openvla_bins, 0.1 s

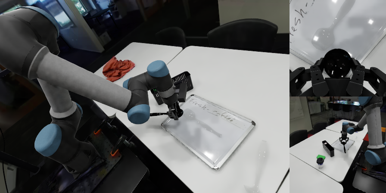R 163 83 735, 40 67 62, -29 74 -61, 54. Camera 677, -40 -67 -62

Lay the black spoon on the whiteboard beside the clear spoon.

137 138 116 134 139 137 42
